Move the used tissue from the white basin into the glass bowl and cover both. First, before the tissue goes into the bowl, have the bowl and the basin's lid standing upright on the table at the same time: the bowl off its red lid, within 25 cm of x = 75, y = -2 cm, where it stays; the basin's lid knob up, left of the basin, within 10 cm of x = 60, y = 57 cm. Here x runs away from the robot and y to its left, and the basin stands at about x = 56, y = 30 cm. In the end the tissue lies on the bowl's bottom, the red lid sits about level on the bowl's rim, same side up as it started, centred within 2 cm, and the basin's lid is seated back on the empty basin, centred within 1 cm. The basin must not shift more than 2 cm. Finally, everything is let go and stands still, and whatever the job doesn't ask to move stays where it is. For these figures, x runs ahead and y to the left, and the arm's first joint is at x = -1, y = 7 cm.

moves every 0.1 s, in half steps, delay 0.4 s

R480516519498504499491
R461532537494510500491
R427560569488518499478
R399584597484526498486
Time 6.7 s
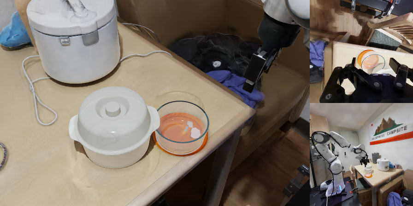C546 R559630390488599496442490419088e634524302

R385606610481528495475
R380624614479528494486
R403624590485520494487
R426614565489512495500
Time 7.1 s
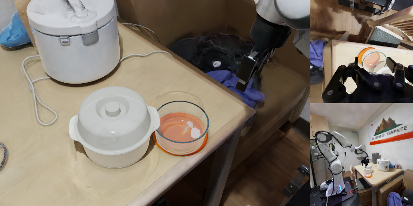C546 R553635396486599495437487423066e625523311

R454574539495506496500
R473536522
R484506512
R490492506
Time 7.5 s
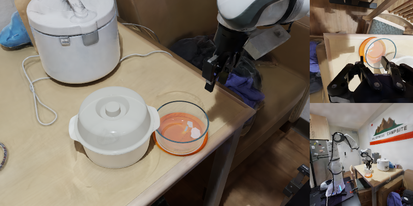C546 R539652408487599489429483432051e607523329

R493490502
R494492498
R497494497
R499496496
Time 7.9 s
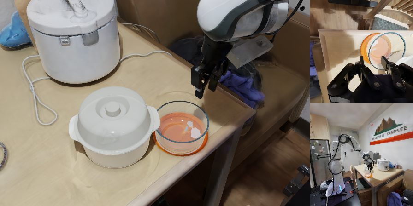C546 R536658411488599488428484432051e599526336

R501496496
R501498496
R503498497
R503498497
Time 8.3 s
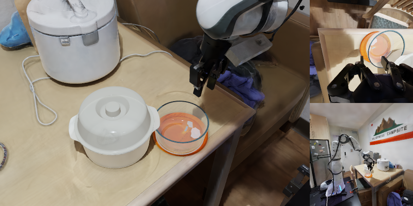C546 R535657411487599489428483433051e599526336

R503498497
hold
hold
hold
hold
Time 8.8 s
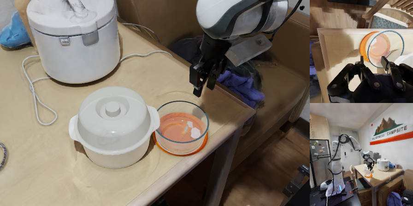C546 R535657411487598488428483433051e599526336

hold
R498524499
R496546501
R494572500
R491596504
R489602503
R487602503
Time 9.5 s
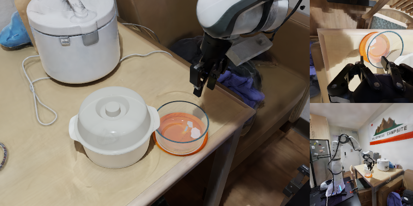C546 R535657410487598487428482433051e598526337

R487586503
R487570503
R490546506
R492528508
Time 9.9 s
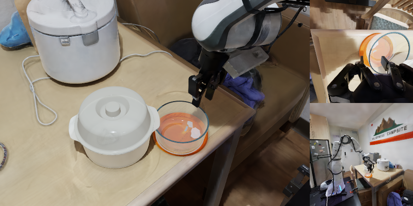C546 R535670409487598486428481433051e593529341

R491516510
R491510510
R491510510504500501460
R494512509502500501460
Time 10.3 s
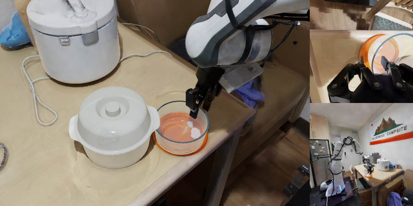C546 R534676408488598486428482433051e589532344

R496510507500502500460
R498508506500502500461
R500504506500502500471
R501500502500500500481
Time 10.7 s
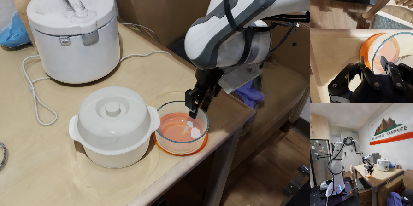C546 R533676409487598488428482432039e589532344

R502498501500500500490
R500498500500500500494
R500496500500500500495
R500496500500500500495
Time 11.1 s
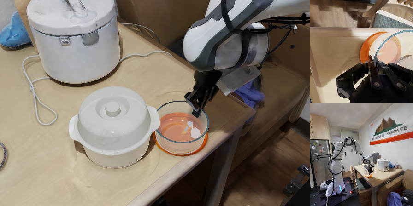C546 R533678410487598488428482433006e588533345

R500496500
R500496500
R501496498
R500496500
R500496500
R501498498
R501498498
R501498498
R501498498
R501498498
R501498498
R501498498
R501498498
R501498498
R501498498
R502498499
R502498499
R499470510
R497444520
R486442567
R478446612
R471464652
R467486675
R462508685
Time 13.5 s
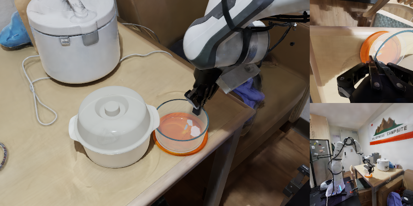C546 R532674411487598488429483432005e588533346

R455522687
R451528686497496495495
R449528685497496495495
R449528685497494495495
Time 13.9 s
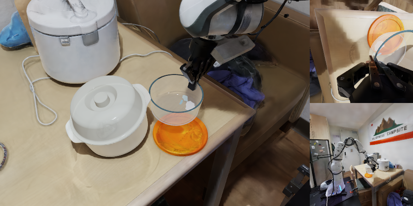C546 R529667432485598489427482434005e587537352

R449528685499496498495
R453538665
R457550644
R463568598
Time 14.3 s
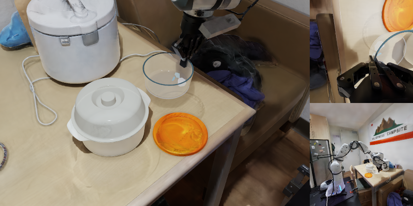C546 R524667460486598489427482434005e581554368

R467582559
R470578527
R473566509
R477544502
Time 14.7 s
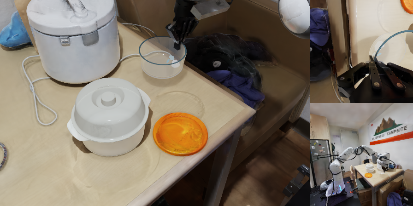C546 R521670479486598489428482433005e578571379

R482526499
R486516498
R488514497
R489516495497500497531
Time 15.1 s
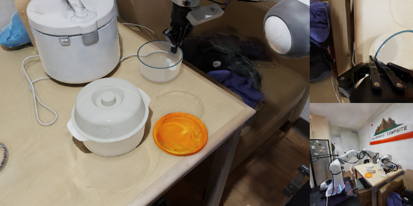C546 R519678481486598489428482433005e578581382

R489518493497500497531
R489518495497500497529
R495522496499500498520
R501522498499500498510
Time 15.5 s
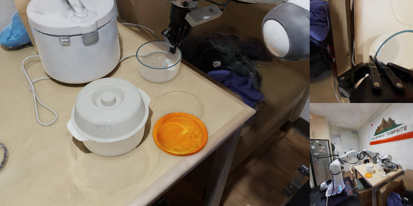C546 R519678482486598489428482433007e577583383

R502518499
R502508501
hold
R502494501
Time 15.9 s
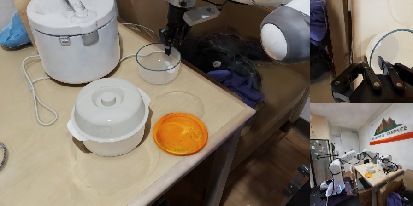C546 R517679481487598487428482433036e577585383

R502494499
R502496499
R503498497
R503498497
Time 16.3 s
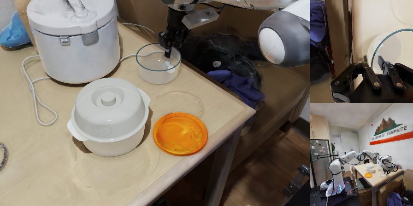C546 R517680481487598488428482433036e577587384

R503498497
R503498497
R503498497
R503498497
R503498497
R503498497
R503498497
R501498496
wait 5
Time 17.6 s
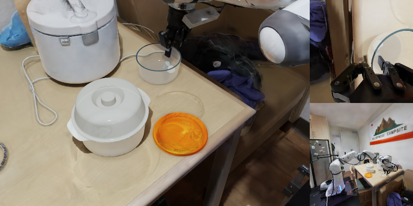C546 R518680481487598487428482433036e577586384

hold
hold
R501472504
R506442508
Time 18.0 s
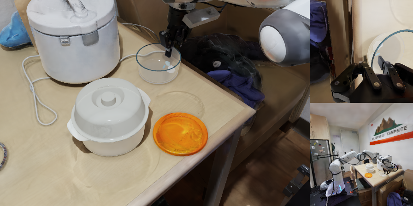C546 R518680481487598487428482433036e577585383

R498398491502498499500
R490366475503498497500
R460376427506500493504
R435400383506500491500
R417430349508502488506
R412450337508502488500
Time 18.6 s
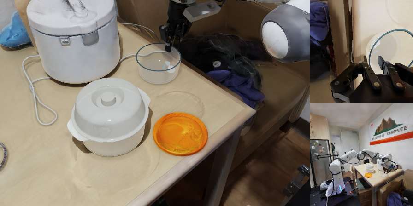C546 R517670481487598488428482432036e577579381

R416456336509504488512
R422456344511504491510
R425452351513504491507
R424448355513504491500
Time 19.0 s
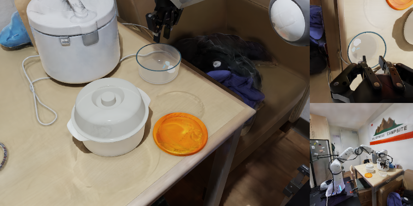C546 R504655464491599490429487431042e573563370

R421452358512504493500
R414458358512504493500
R414474367511504497500
R413488372509504498500
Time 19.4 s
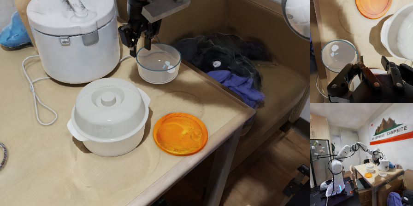C546 R490648439497600494428494431052e569551356

R426502399506504500500
R440508425506504502500
R462508465505504504500
R477504494503504505500
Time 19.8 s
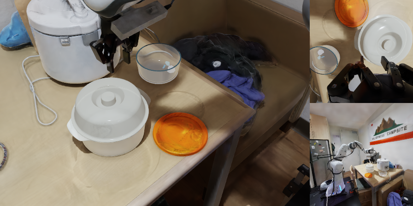C546 R476643415501600498428499430051e567546345

R487498511503504505500
R489496516503504505500
R488494515503504505500
R488496513503504505500
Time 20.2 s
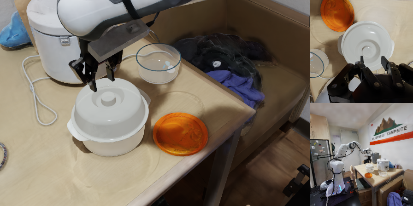C546 R470645404502600498428500430051e566545340

R489496511
R490498506
R493498502
R494498500
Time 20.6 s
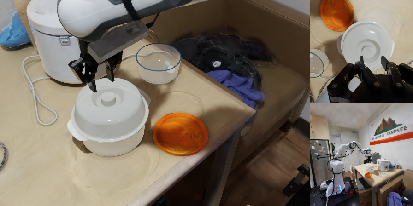C546 R470644405501600499427500431051e566545340

R496500501
R498498501
R497500503
hold
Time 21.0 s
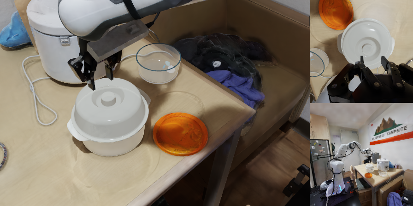C546 R469644405500600499427500432051e566545341

hold
hold
hold
hold
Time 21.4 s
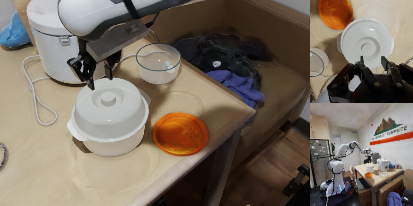C546 R469644405500600500427499432051e566545341

R511516497
R522528494
R527538493
R527544493
R521544493
R514540494
R510538494
R507536496
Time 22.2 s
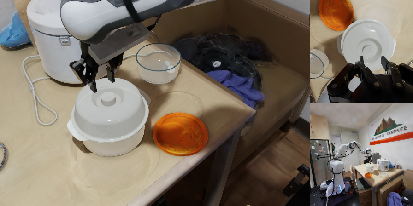C546 R471648405501600499427500432051e566545341

R505536497
R504536499
R504526499
R504518499
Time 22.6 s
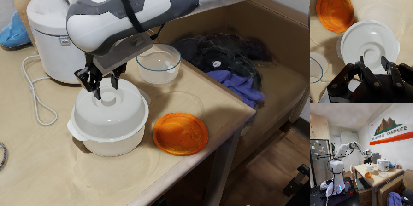C546 R472653405501600499426500432051e565545341

R504508499
R504504499
R503502497
R505502497
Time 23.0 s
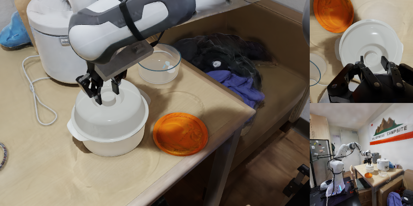C546 R472657405501600500426501432051e564546341

R505502495
R504498495
R504496495
R501494496
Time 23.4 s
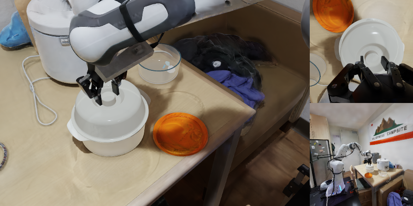C546 R472657405501600500426501432051e564547342

R501494496
R501496496
hold
hold
